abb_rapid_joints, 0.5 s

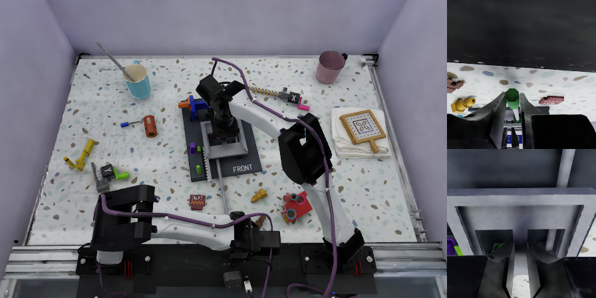R joints 41 134 115 -58 8 30, 366 5 35, 25 5 -97, 16 -99 -1, 16. L joints -90 107 69 -53 -15 81, 81 -9 30, 25 4 -97, -15 99 0, 18. Camera -168 10 949, 48 0 -88, -1 -100 0
T_ROB_R: MoveAbsJ [40.5,133.7,115.1,-58.3,7.6,30.4], vmax, fine, tool0;
T_ROB_R: g_MoveTo 16.0;
T_ROB_L: MoveAbsJ [-89.8,107.3,68.6,-53.2,-14.6,81.4], vmax, fine, tool0;
T_ROB_L: g_MoveTo 17.7;

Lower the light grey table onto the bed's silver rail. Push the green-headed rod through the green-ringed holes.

T_ROB_R: MoveAbsJ [40.2,133.7,115.1,-58.5,7.6,30.1], vmax, fine, tool0;
T_ROB_R: g_MoveTo 0.0;
T_ROB_L: MoveAbsJ [-86.0,106.3,67.4,-51.4,-14.2,85.6], vmax, fine, tool0;
T_ROB_L: g_MoveTo 0.0;
